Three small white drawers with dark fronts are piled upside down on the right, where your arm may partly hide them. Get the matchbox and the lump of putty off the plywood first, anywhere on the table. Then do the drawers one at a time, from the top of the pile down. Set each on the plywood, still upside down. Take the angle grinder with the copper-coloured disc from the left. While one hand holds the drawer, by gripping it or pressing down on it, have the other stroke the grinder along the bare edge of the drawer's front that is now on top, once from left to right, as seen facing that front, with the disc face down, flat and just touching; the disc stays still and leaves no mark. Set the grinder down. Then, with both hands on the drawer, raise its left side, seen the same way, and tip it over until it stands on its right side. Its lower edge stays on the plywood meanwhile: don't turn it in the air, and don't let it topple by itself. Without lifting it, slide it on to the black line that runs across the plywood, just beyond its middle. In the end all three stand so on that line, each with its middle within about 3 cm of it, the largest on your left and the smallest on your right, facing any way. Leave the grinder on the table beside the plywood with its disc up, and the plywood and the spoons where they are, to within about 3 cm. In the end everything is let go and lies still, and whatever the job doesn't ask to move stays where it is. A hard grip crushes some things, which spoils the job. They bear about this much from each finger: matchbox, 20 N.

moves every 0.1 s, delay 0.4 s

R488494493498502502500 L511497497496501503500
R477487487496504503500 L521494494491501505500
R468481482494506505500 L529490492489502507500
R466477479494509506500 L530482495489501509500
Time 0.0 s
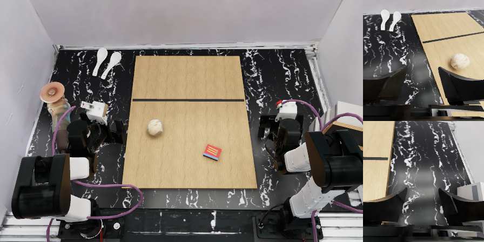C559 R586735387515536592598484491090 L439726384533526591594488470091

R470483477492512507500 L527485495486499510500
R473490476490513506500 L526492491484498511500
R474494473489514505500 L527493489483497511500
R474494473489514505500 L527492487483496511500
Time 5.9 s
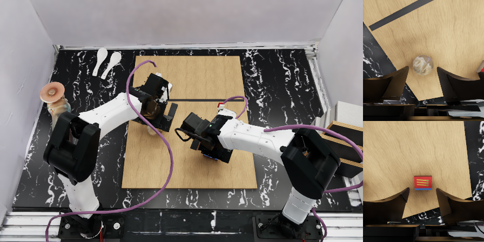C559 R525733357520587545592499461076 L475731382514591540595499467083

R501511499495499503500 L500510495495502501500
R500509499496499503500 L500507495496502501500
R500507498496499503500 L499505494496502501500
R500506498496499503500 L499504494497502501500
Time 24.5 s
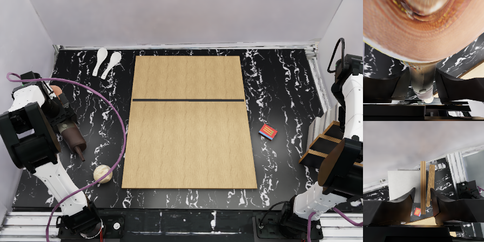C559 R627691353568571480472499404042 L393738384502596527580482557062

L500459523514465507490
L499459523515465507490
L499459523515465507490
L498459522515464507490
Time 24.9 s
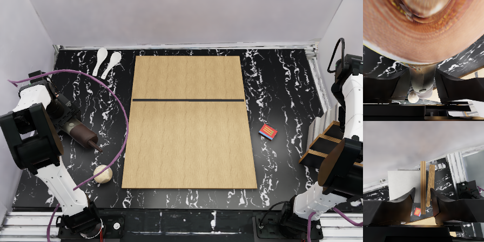C559 R627691353568571480472499404042 L397738384493597522560486579062

L498458521514464507490
L497459522514464508490
L496458523514464509490
L495460524514464509490
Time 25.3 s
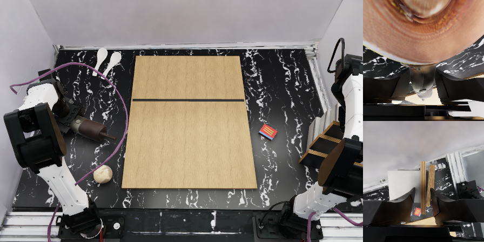C559 R627691353568571480472499404042 L400738385485597518536489593062

L493461525514464510490
L488466527515464510490
L485471529515464511490
L482479529514466511490
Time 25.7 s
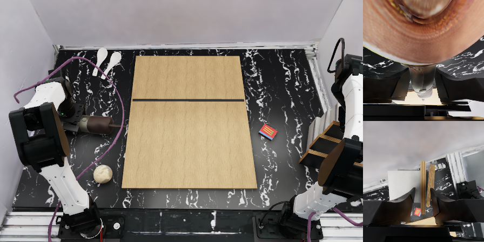C559 R627691353568571480472499404042 L404738384479597510509492599062

L481483526512470511490
L481481523511477511490
L481485520510484510490
L482488518509489510490
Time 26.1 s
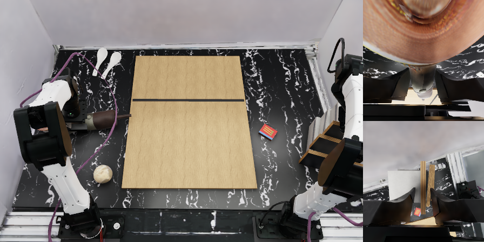C559 R627691353568571480472499404042 L406738384475597503480491598062

L482491517508492510490
L483492517508494510490
L482495516507494510490
L482498516507494510490
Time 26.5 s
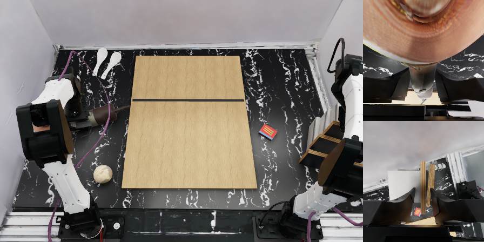C559 R627691353568571480472499404042 L406739386472596501464488593062

L483500516507494510490
L483500516507494510490
L482500516507494510490
L482500516507494510490
L482499516507494510490
L482500516507494510490
L483500516507494510490
L483500516507495509490
L484499516507495508490
L485499516507496507490
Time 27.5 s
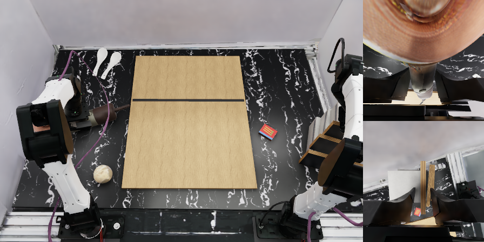C559 R627691353568571480472499404042 L406739386472596501463488592062

L485499516507497507490
L485499516507497506490
L486499516507497506490
L485499516507497506490
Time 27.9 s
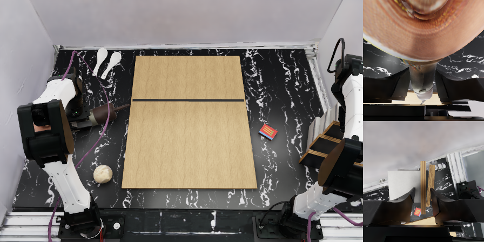C559 R627691353568571480472499404042 L406739386469595501462487591062

L485499516507497506490
L485499516507497506490
L485499516507498506490
L485499516507498506490
L486499516507498506490
L500500500500500500490
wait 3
L499500500500500500528
L499500500500500500528
L499500500500500500527
L502501494497501499500
L504502490495502498500
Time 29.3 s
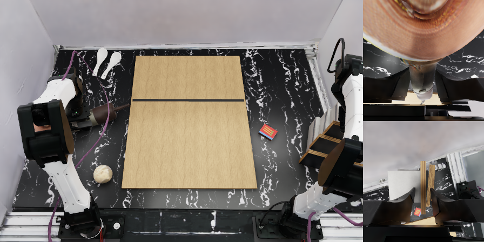C559 R627691353568571480472499404042 L406739387469595501461487591062

L504502490495502498500
L504502491496502498500
L507491492497501498500
L510480494497501498500
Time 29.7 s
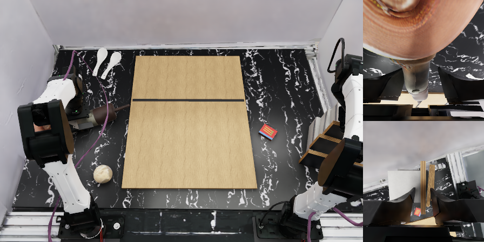C559 R627691353568571480472499404042 L405738389467594504460482590089

L514466496
L515452500
L520444501
L522439497
L516450495
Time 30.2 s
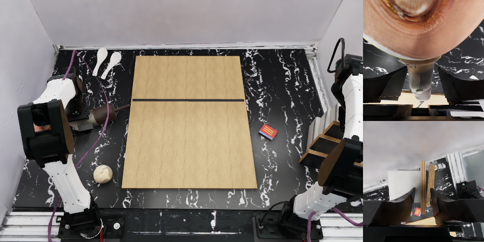C559 R627691353568571480472499404042 L405737386468595500460487591089

L511465494
L506480492
L505487495
L504487499503500499500
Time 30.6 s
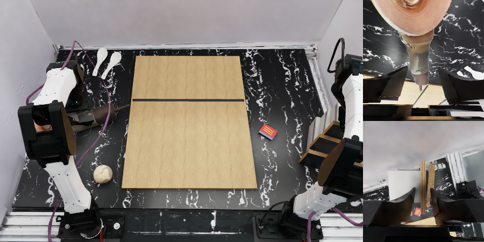C559 R627691353568571480472499404042 L409725389468595500461487591089

L504487501504500499500
L504487502504500499500
L504489502504500499500
L504493502
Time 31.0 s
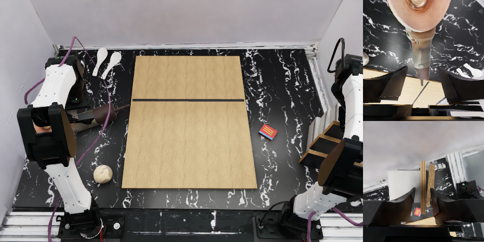C559 R627691353568571480472499404042 L410722386468595498461489591089

L503498502
L501501501
L501502501
L500502501
